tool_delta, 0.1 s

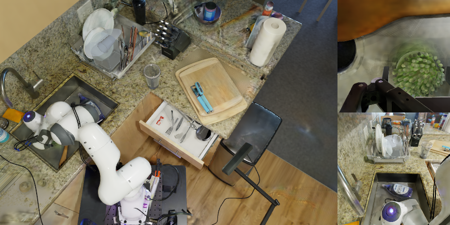R -725 1627 631, 0 100 0, -10 0 -100, 82. Camera 1482, 0 89 45, 100 -1 0

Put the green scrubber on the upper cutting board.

R500500499500500500496
